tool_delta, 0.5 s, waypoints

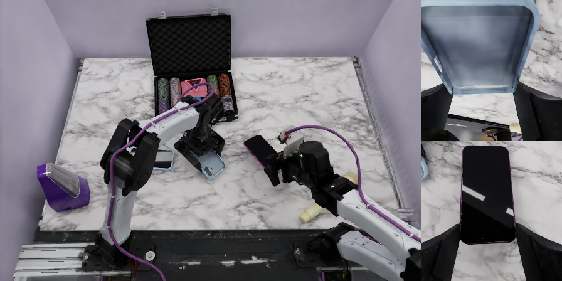R 204 868 417, -43 56 71, 86 2 51, 72. L -7 921 455, 5 100 -2, 74 -3 67, 75. Camera 954, 0 87 50, 100 0 0

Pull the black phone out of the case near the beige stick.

R488566524486512504485 L500494516502501502490
